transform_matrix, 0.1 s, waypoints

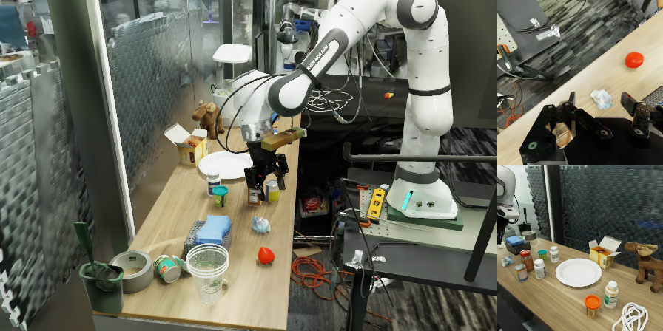R 407 319 121, -30 18 -94, 50 87 1, 74. Camera 201 1320 769, 23 -85 -48, -96 -27 0
matrix: -0.813 0.498 -0.300 0.407 0.465 0.867 0.180 0.319 0.350 0.007 -0.937 0.121; gripper: 0.074

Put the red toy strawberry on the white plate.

matrix: -0.770 0.537 -0.346 0.412 0.490 0.844 0.220 0.357 0.410 0.000 -0.912 0.113
